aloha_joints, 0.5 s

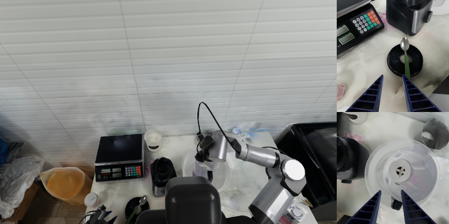R joints -97 -76 59 -122 -94 88 -36, 375 -168 334, 35 7 -93, 30 -95 4, 39. L joints 58 34 39 -129 -71 -59 -15, 163 344 160, 61 -47 -64, -62 -79 0, 39. Camera -66 39 1222, 67 -3 -74, -6 -100 -2
[1.011, 0.599, 0.676, -2.246, -1.244, -1.028, -0.260, 0.38, -1.693, -1.324, 1.034, -2.121, -1.647, 1.530, -0.625, 0.38]

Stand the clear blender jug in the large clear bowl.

[1.011, 0.599, 0.676, -2.246, -1.244, -1.028, -0.260, 0.39, -1.693, -1.335, 1.025, -2.127, -1.654, 1.534, -0.628, 0.39]
